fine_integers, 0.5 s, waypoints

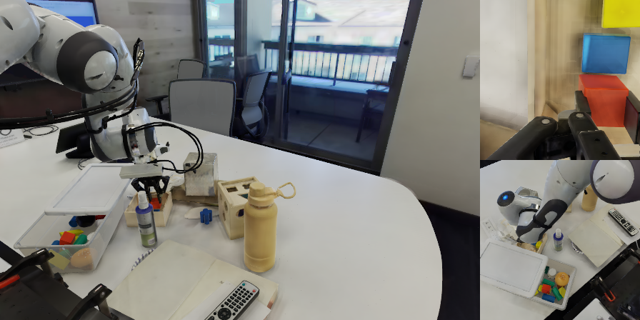R 630 184 50, 2 -8 -100, -53 84 -8, 29. Camera 7 -536 648, 78 45 -44, 50 -87 -1
62992,18378,4990,-8676,30142,-1288,2948

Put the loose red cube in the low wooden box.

63566,18430,4293,-8698,29945,-1491,0
